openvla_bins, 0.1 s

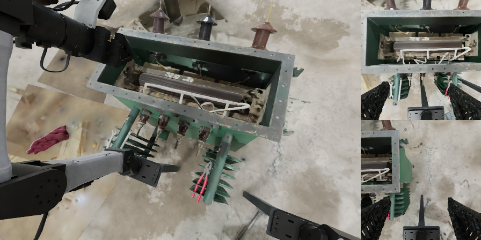R 419 -5 264, 28 -12 95, 92 31 -23, 87. L -165 -170 414, 33 -12 94, 91 32 -28, 89. Camera 1461, -16 -29 -94

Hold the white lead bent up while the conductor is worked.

121 126 137 125 126 137 223 132 127 131 128 132 133 227
